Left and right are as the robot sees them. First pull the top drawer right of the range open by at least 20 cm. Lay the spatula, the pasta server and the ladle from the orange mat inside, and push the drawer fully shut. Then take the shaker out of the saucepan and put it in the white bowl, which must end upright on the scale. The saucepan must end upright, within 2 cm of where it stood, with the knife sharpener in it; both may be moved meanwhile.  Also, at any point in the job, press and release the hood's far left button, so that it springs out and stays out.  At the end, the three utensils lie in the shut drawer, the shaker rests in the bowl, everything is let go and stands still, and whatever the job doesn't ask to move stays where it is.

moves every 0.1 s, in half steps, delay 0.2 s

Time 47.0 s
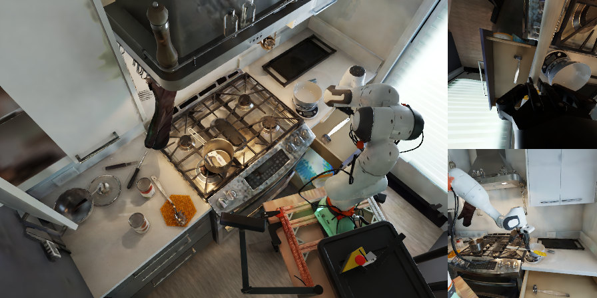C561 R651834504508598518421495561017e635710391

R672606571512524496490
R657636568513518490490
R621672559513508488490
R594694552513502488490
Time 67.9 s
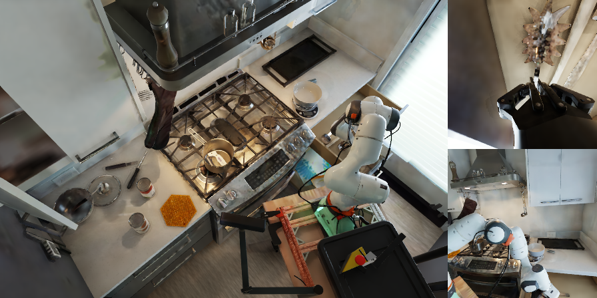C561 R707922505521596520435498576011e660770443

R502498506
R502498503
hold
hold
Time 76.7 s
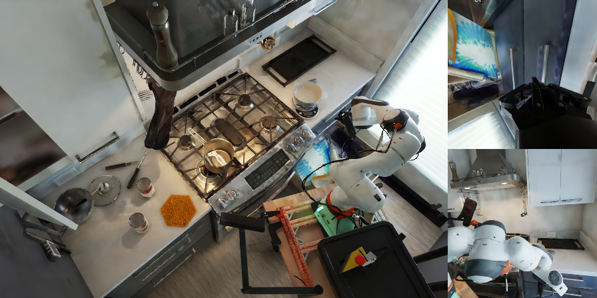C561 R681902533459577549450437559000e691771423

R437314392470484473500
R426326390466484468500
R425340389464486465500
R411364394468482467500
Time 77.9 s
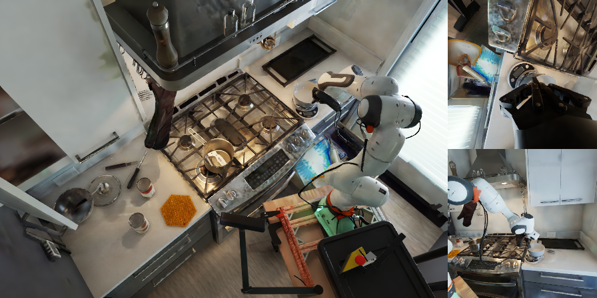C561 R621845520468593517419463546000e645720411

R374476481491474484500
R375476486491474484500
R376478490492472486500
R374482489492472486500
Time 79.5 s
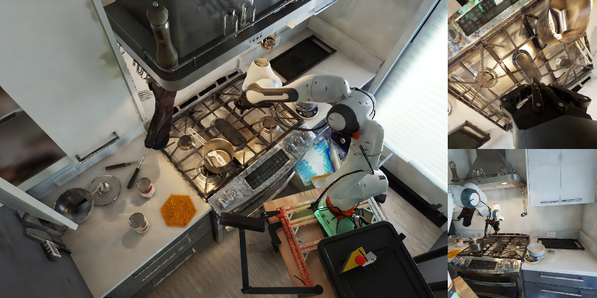C561 R520828488480598493403479487000e615724414

R468516369511466482500
R469516368513466480500
R469514371514468482500
R469524381514468482500
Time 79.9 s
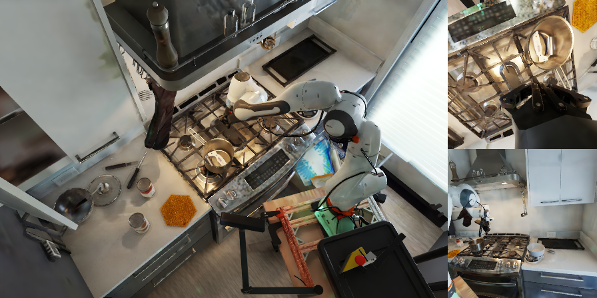C561 R500828461485599492407483466000e607723409

R469534391515468484500
R476562423512478486500
R479588451509488488500
R498582491506496491500
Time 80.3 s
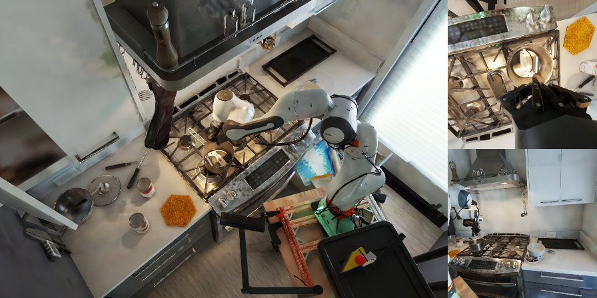C561 R489828440491599494413489452000e601723404

R508564524505500494500
R513542545506500498500
R518526551507500500500
R520520547509500498500
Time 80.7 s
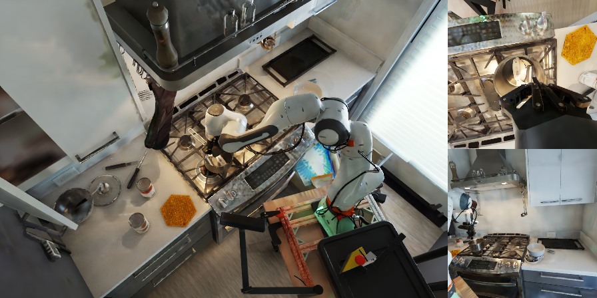C561 R484836427495600494415493447000e596726405

R521518542509500498500
R518516534507500500500
R514514519
R510510507
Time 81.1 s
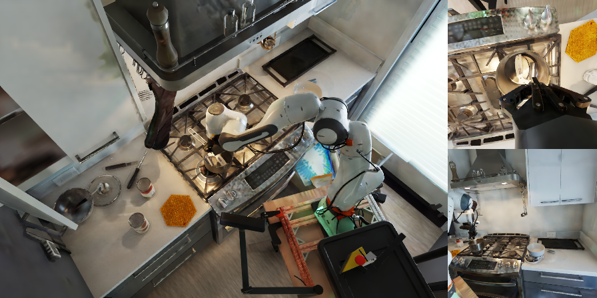C561 R485838432496600496415494447000e595727406

R510506500
R506502498
R505498496
R503496498
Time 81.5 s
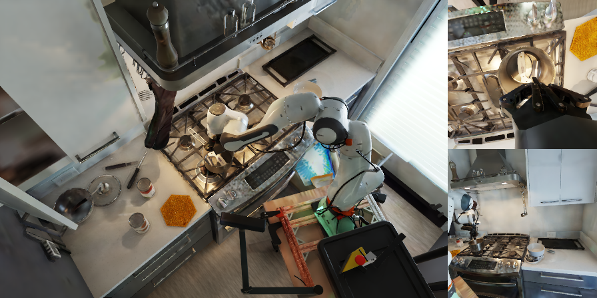C561 R486839434496600498415495447000e595727406

R503494498
R502494499
R502494499
R503494498
R504496499
R504496499
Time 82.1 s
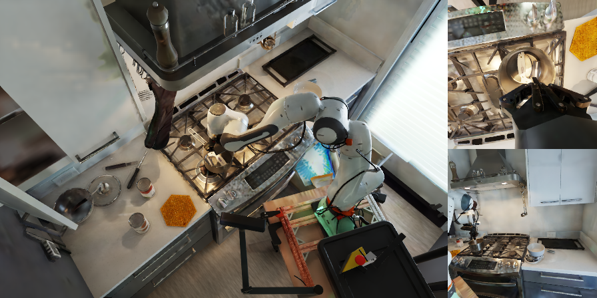C561 R486840433495600498415495447000e596727406

hold
hold
hold
hold
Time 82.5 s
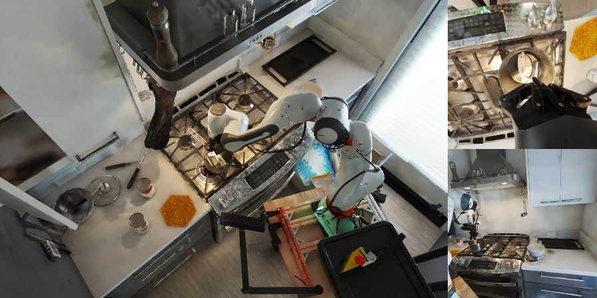C561 R486839433495600498415495447000e596727406

hold
R498540497495500506500
R492576493491500512500
R492604493490500513500
R491618494490500513500
R489608498490498510500
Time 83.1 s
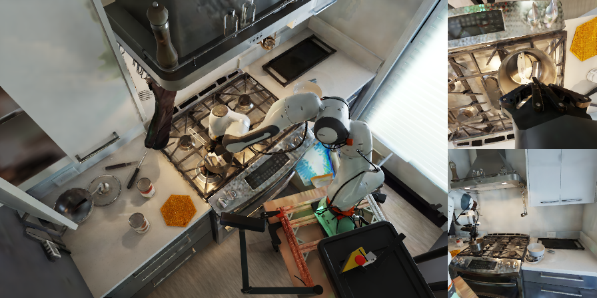C561 R486841433493600498415493447000e596727407

R487594502493496508500
R485570504495496506500
R485554506498496504500
R486546505
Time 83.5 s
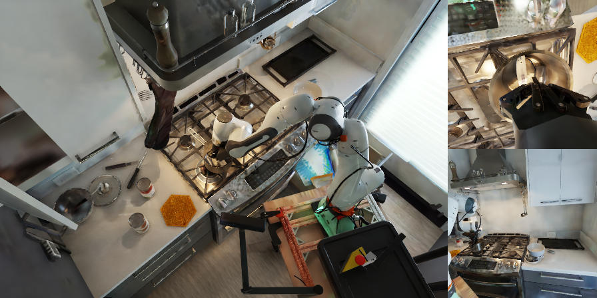C561 R487857432488599493415486449000e594732412

R486544505
R486546505
R485548504
R493540508506496495500
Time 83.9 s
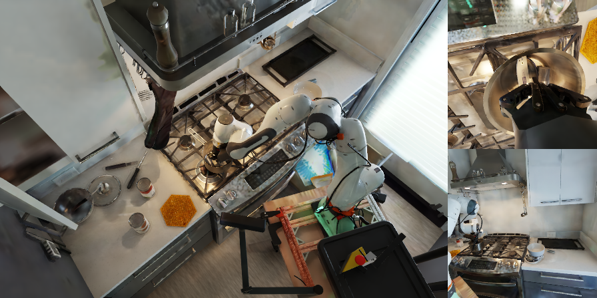C561 R487862432487599492415485449000e593735414

R501530514510496487500
R506522518514498482500
R513518520515498476500
R522518523517498472500
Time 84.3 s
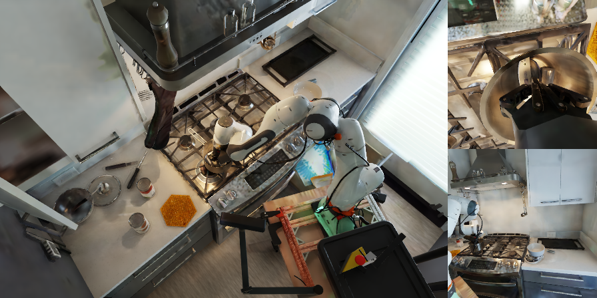C561 R488866432489599494416487448000e591736415

R527518527517500470500
R521510522512500476500
R511502514508500481500
R500482507499500498500
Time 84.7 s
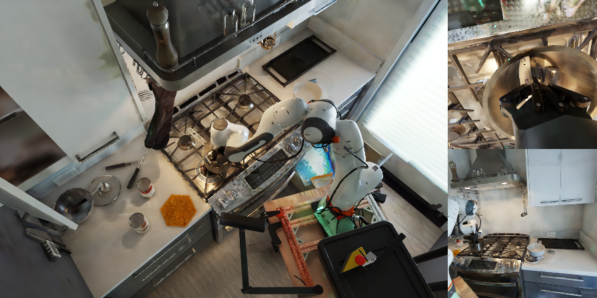C561 R490866434498600500415498447000e589736412

R492460503493500510500
R485456496484500522514
R479458488477498532511
R478474481475496536522
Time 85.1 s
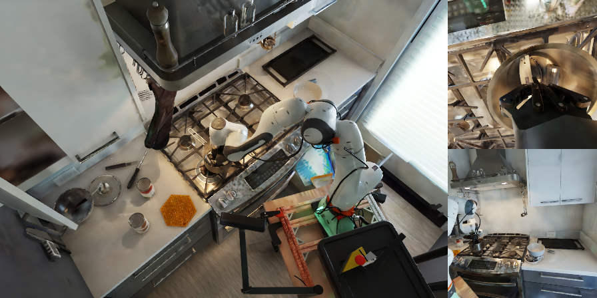C561 R489863435498600500414498448002e589735411

R477488475474496539513
R471498471473496540525
R466500468473496540515
R468512474480496530513
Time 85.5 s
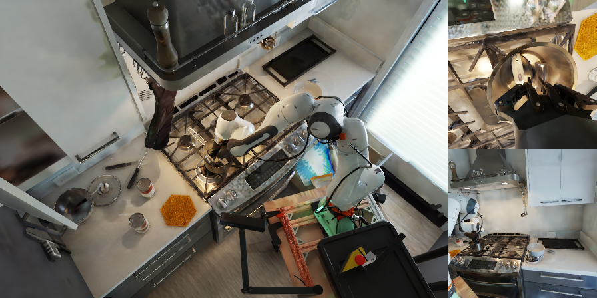C561 R486858434482598491416480450023e595733414

R472522483487496520506
R473528487491496512500
R472528486493496508500
R474522489494498505500
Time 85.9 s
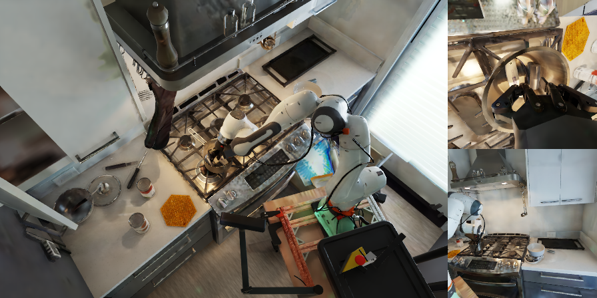C561 R484858431468593482421463451039e600735420

R476516495495498504500
R476512498496498505500
R477508499496498505500
R477508499496498505500
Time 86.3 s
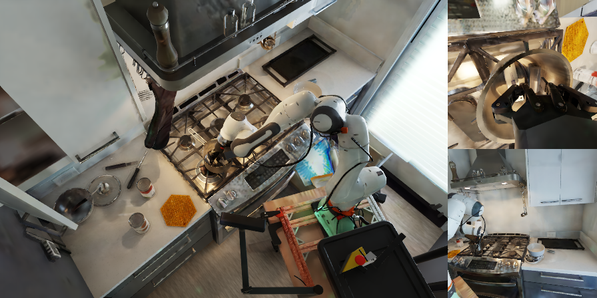C561 R483861429467592480421462452039e599737421

R479508498
R479508498
R483506500
R490504503
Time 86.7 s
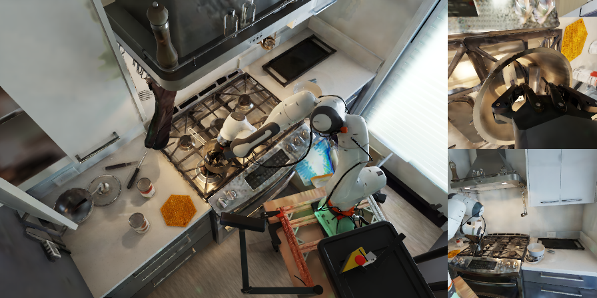C561 R482861429466592479422460452039e599737422

R495504504
R501502504
R502500503
R504498502
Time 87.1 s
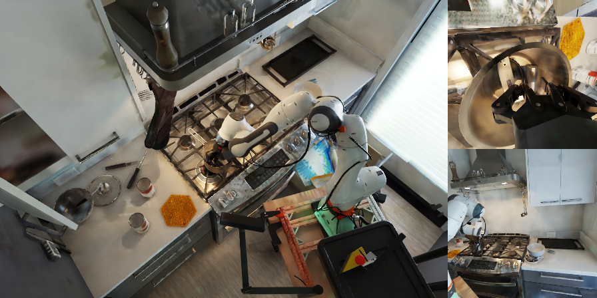C561 R480862429465591478423459452039e598739423

R504498502
R506498501
R504498499
R504498499
R504498499
R504498499
R503498500
R498502497
R492506493
R492512493
R491516494
R492516499
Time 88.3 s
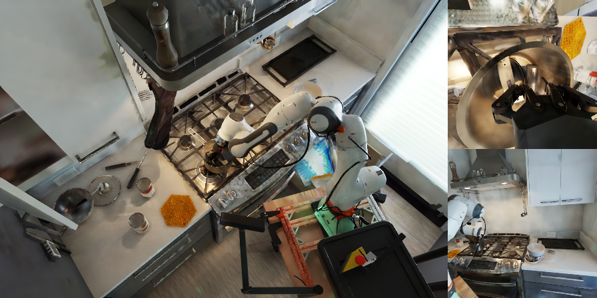C561 R480863429465591478423459451039e597740422

R492518499
R490520500
R490524500
R492522499
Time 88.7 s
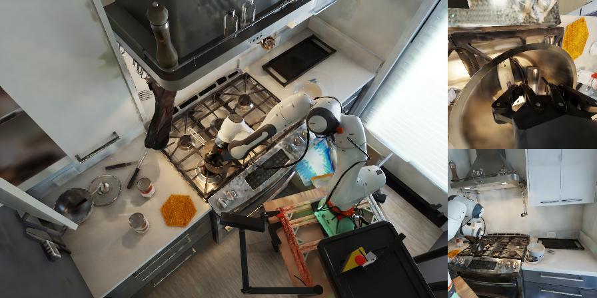C561 R480864428466592479423460451039e596740422

R493522498
R493522498
R495522496
R495522496
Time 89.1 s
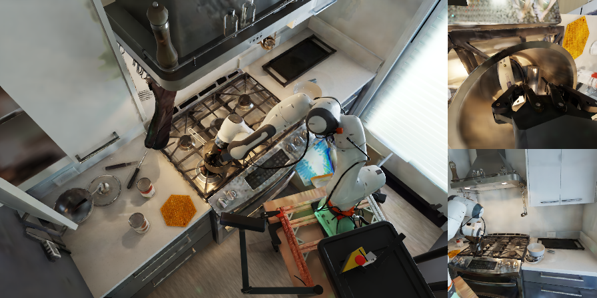C561 R479864428465592480423460451039e595740422

R496522498
R498522497
R498522497
R498522497
R498522497
R498522497
R498522497
R498522497
R500516500
R502508503
R505508504
R509508506
R510508507
R514506509
R514506509
R513506508
R511498504
R507484500
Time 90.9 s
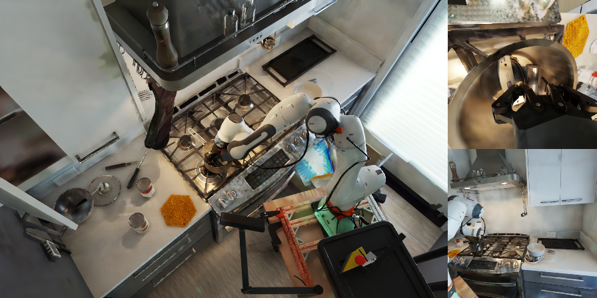C561 R479864429465592480422460451039e595740422

R502484493
R497484490
R497484490
R497484490
R498486491
R500486493
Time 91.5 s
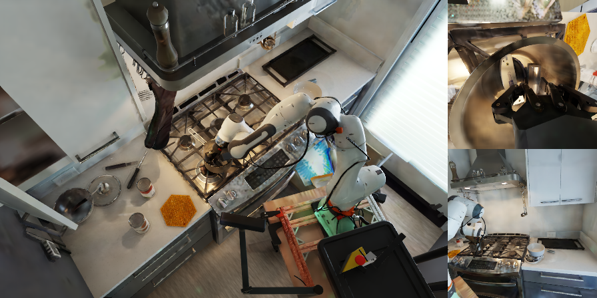C561 R479864430465592480422460452039e596740422

R501486494
R503490498
R507492500
R508496501
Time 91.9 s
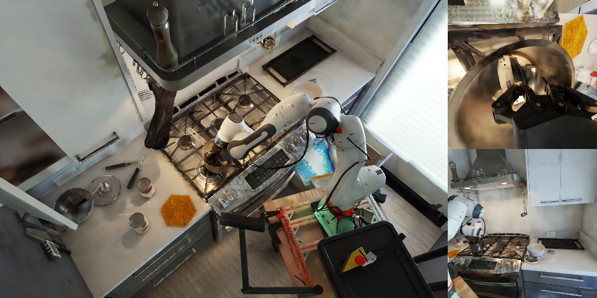C561 R479863429465591479423459451039e596740422

R507498502
R506500501
hold
hold
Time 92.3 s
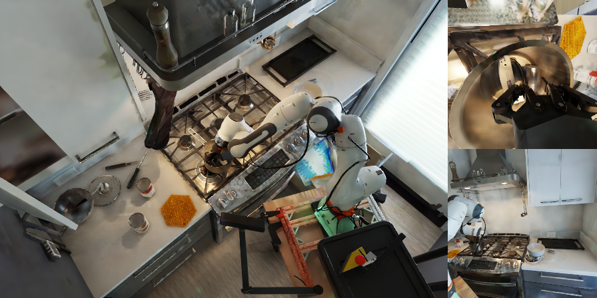C561 R479863429465591478422459452039e597740422

hold
R507490502502500499494
R510480507503500498494
R519478518509500488475
R527482527514500479480
